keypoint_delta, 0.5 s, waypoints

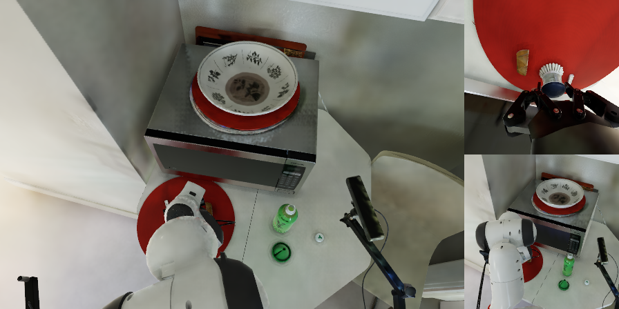R -169 962 327, -13 91 40, -95 0 -31, 59. Camera 1028, 0 87 49, 100 0 0

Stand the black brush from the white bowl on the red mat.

R501497499521500507480500493
